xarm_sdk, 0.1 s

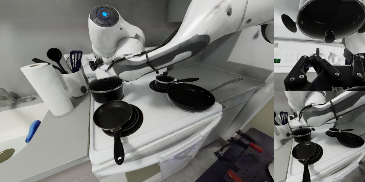R 746 489 221, 77 -2 -64, 3 100 0, 67. Camera 185 567 407, 75 -38 -55, -48 -88 -4
arm.set_servo_cartesian([746.2, 488.8, 221.2, -180.0, 49.9, 178.6])
arm.set_gripper_position(642)

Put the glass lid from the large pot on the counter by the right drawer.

arm.set_servo_cartesian([748.7, 488.2, 218.9, -180.1, 49.8, 178.6])
arm.set_gripper_position(638)
